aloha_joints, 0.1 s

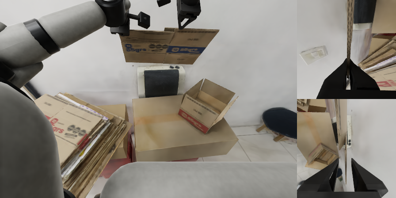R joints -96 32 -61 -87 5 46 -66, 619 -71 525, 51 6 -86, 86 -1 51, 34. L joints -64 47 -42 -115 -34 52 -75, 631 170 481, 67 10 -74, -74 1 -67, 4. Torso joints 680. Base. Camera 64 60 647, 71 -1 -70, 0 -100 1
[-1.121, 0.822, -0.736, -2.007, -0.598, 0.902, -1.309, 0.05, -1.668, 0.567, -1.069, -1.513, 0.093, 0.799, -1.160, 0.38, 0.680, 0.000, 0.000, 0.000]

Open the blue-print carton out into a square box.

[-1.121, 0.822, -0.736, -2.007, -0.598, 0.902, -1.309, 0.00, -1.647, 0.547, -1.073, -1.489, 0.077, 0.799, -1.134, 0.38, 0.680, 0.000, 0.000, 0.001]
